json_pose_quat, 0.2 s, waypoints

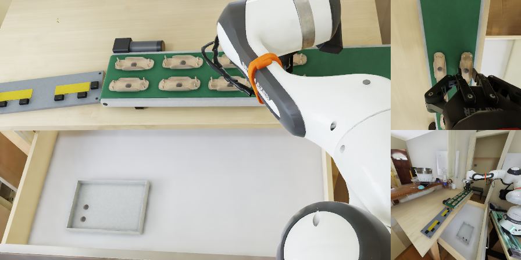R 500 -345 70, -1 -1 -100, -96 28 1, 32. Camera -48 -193 848, 52 6 -85, -17 -97 -17
{"arm": {"position": [0.500, -0.345, 0.070], "rotation": [0.008, 0.600, -0.800, 0.001], "gripper": 0.032}}

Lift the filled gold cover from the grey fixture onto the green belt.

{"arm": {"position": [0.506, -0.348, 0.062], "rotation": [0.001, 0.603, -0.797, -0.001], "gripper": 0.015}}
